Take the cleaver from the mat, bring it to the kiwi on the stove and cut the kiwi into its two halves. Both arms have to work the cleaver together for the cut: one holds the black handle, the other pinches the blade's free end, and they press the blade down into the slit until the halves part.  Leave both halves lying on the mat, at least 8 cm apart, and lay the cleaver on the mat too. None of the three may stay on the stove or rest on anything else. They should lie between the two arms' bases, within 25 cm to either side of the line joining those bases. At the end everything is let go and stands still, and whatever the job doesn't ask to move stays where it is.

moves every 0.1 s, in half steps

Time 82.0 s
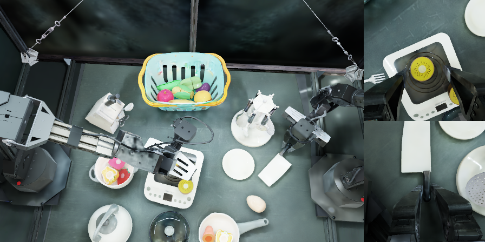C565 R583750342459581457427499568012 L496737331525591534583498444061

R503510488 L494530506
R505506486 L492528506
R505504488 L492526506
R503502486 L490520502
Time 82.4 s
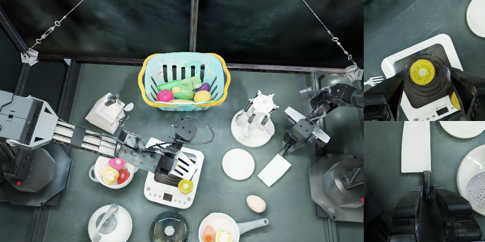C565 R583750342459581457427499568012 L497739332525591534583498444061

R503504486 L490518502
R503504486 L490516502
R504502490 L488518501
R502500492 L490518500
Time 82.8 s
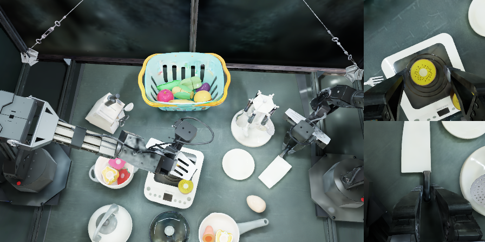C565 R583751340459580457427500568012 L497740332525591534583498444061

R502500498 L492512500
L494508500
hold
hold
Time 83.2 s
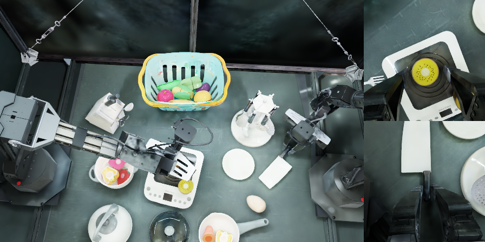C565 R584751340459580456427500568012 L496741332523591534583500444061

hold
hold
R500500500500500500522 L500500502500500500470
R500500500500500500522 L500500500500500500470
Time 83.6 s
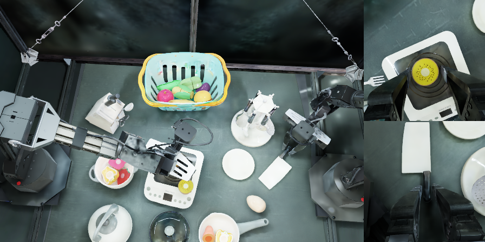C565 R584751340459580456427500568023 L496741332523591534583500444047

R500500500500500500517 L500498502500500500482
L500500500500500502489
L500498502500500500489
L500500500500500500489
hold
R500492498 L498486504
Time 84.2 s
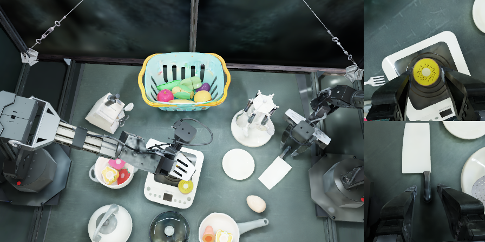C565 R584751340459580456426500568032 L496741332523591534583500444043

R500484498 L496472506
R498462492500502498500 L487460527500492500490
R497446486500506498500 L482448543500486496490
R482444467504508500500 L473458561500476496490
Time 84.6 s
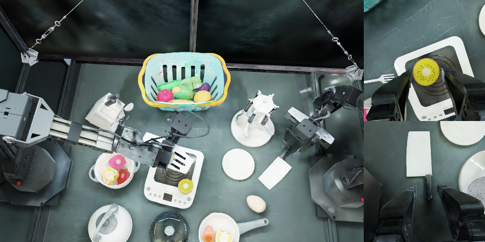C565 R584744338459580457429501570032 L492737337520591535586501449043

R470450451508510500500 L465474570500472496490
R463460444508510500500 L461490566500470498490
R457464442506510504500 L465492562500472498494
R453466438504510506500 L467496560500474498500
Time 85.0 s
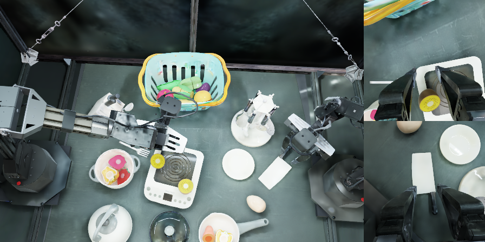C565 R578737329456582463433497575032 L486736348513592538594501465032

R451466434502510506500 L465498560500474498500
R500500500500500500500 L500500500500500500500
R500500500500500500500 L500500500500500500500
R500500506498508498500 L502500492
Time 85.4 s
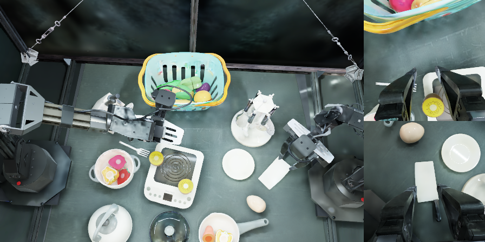C565 R576735325455582465435497576032 L484736352511592538596501470031

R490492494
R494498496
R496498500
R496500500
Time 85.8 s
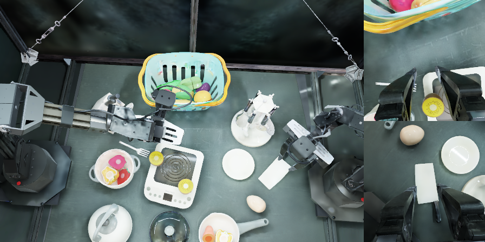C565 R575735324455582465435496576032 L484736352511592538596501470031

R496498500 L502496492498506500531
R496498500 L499494482496512500531
L496490464494522502519
L496484450492528502500
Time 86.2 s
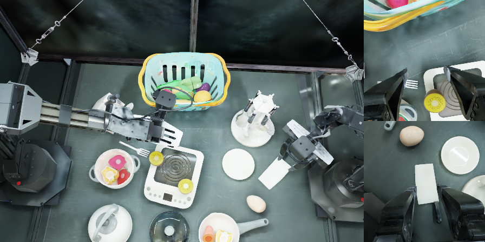C565 R575735324454582465435496576032 L483735350512593535593502464061

L493484440490534504500
L493484436488536505500
L493484438488534503500
L493484436488534503500
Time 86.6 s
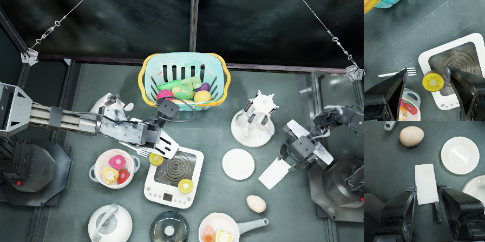C565 R575735324454582465435497576032 L482733342515595528585502448061

L493492442490530502500
L496500446492528502500
L496516464494518500500
L499528478496510500500
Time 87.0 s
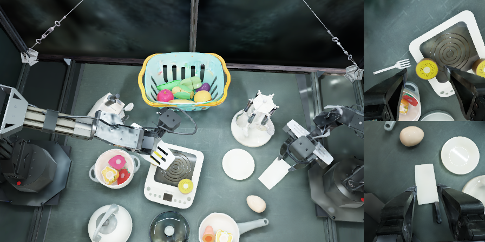C565 R575735324454582465436497576032 L481734334517596520576500435061

L501530488498506500500
L500532490
L500528492
L500526492
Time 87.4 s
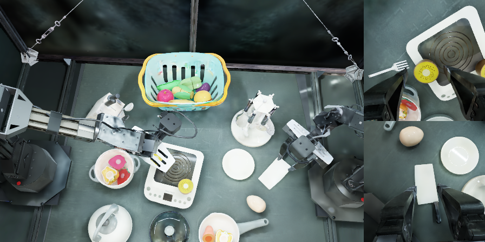C565 R575735324454582465436496576032 L481738334518597519575500434061

L498520492
L498520494
L500520492
L498518494
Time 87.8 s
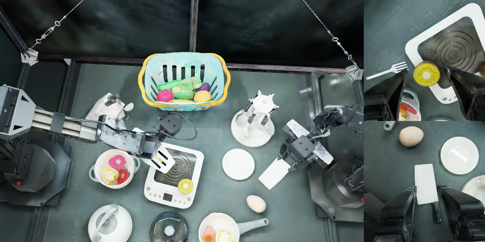C565 R575735324454582465436496576032 L481741334518596520575500433061

L500514492
L500512492
L500510494
L500508494
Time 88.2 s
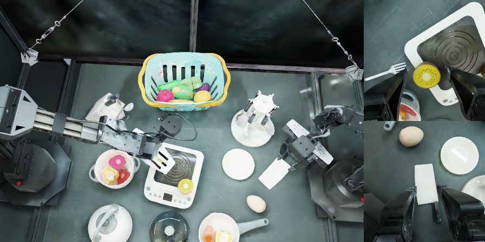C565 R575735324454582465436496576032 L481742334518596520575500433061

L498506494
L498506494
L498506492
L498506492
L498504494
L498502494
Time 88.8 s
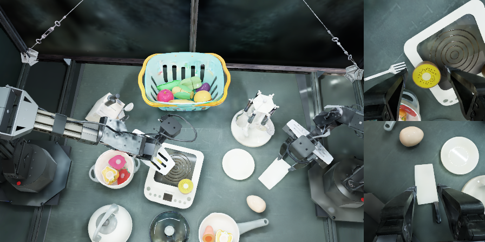C565 R575735324454582465436496576032 L481742333517597519574500433061

hold
hold
hold
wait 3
L502500500500500498470
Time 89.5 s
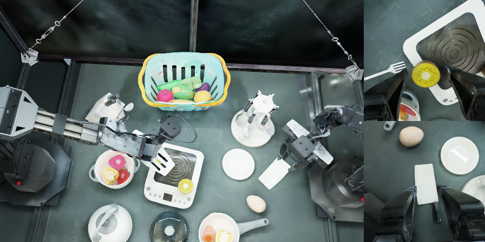C565 R575735324454582465436496576032 L481743333517597519574500433056

L502500500500500498470
L500500500500500500481
L500498500500500500488
L500500500500500500488
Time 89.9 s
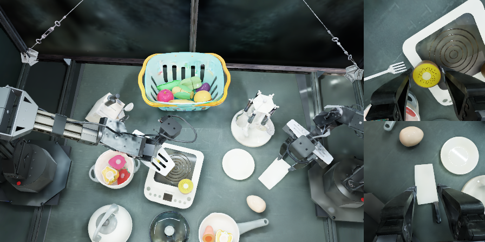C565 R575735324454582465436496576032 L481743333518596519574500433044

L500500500500500500488
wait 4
R492498494 L498490504
R484498491502500498500 L498482508
R461494476504500498500 L499466514500498500490
R441490469504502498500 L503452522502494498490
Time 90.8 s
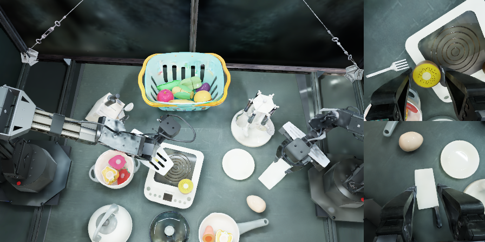C565 R571734321456583466437498577032 L480740333516597519574501433044

R428488461502506498500 L506456538504484494490
R424486461500512498500 L506468550506476494490
R439490471500512498500 L506478546506476494490
R437490477498514496529 L506484550506472492490
